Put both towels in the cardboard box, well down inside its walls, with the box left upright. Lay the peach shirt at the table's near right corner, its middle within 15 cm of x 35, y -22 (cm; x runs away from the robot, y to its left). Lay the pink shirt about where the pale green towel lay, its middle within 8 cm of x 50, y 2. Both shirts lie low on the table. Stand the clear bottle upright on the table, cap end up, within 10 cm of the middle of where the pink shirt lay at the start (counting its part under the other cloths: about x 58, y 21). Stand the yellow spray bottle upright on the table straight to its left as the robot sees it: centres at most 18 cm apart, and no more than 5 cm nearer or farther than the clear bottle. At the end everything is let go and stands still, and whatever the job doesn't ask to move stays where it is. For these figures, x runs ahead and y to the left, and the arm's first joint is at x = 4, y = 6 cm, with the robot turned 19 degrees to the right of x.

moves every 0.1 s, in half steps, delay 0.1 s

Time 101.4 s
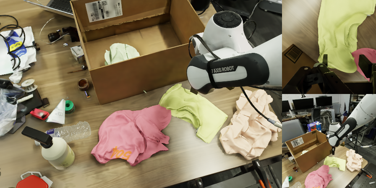C561 R551709372500600505449504414055e584572281

R508568479494516502500
R508562479496514502500
R507552480496512502500
R508550479496512502500
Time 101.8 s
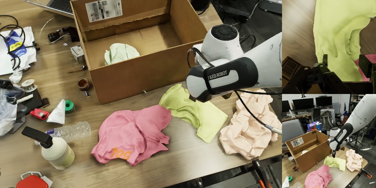C561 R553720371500600503442502418055e582575288

R507540480496510502500
R505536481496508502500
R503530481496508502500
R503526481496508502500
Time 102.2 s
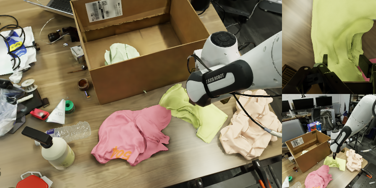C561 R554726370500600502439502421055e582578292

R504522483496506502500
R502522484496506502500
R502520484496506502500
R501520487496506502500
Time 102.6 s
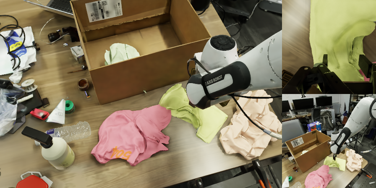C561 R555729369500600501438501422055e581579294

R499516487496506502500
R500510489
R498506490
R496502491
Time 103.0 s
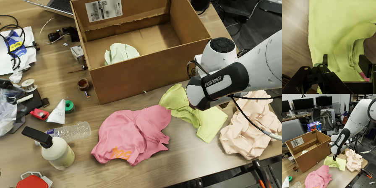C561 R556732368501600500436501423055e581580295

R496500491
R496500491
R496500491
R496500491
R496500491
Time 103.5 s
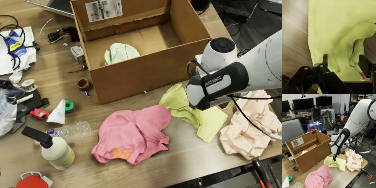C561 R556732368500600500436500424055e581580296

R496500491
R499500492
R502500495
R503498497
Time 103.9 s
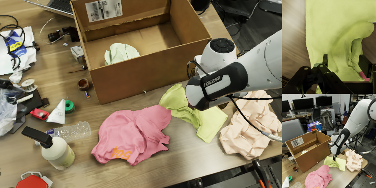C561 R555732368500600500435500424055e581580296

hold
hold
hold
hold
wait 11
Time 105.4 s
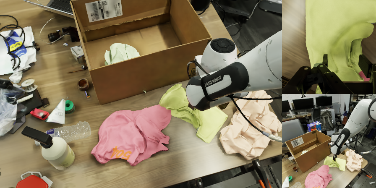C561 R555732367500600500435499424055e581580295

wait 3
R500506500
R499512498
R499516498
R497522499
R496526502
R495528504
R494532507
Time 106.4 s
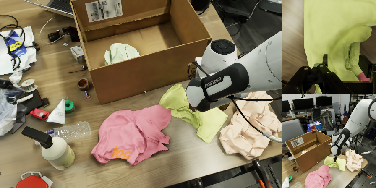C561 R555733366500600498435499424055e581580295

R495536509
R494536511
R493536514
R493536514
